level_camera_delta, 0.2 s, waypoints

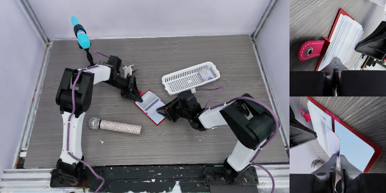R 49 935 453, -54 63 56, 44 78 -45, 5. L -42 938 514, 80 58 -11, 58 -81 -5, 0. Camera 960, -2 87 49, 100 2 0

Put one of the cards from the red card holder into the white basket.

R498501505500501500495 L498504499500500504500
